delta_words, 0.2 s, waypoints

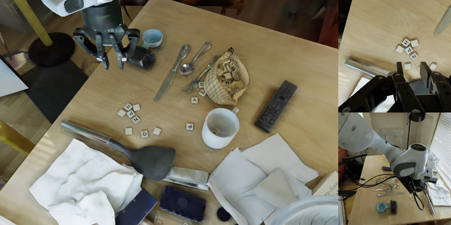R -131 415 354, -3 99 -10, 100 3 0, 31. Camera 596, 0 88 47, 100 0 0

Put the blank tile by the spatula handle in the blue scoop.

R right 8 down 45 near 54 tipaway 1 ccw 1 tipright 1 close 1
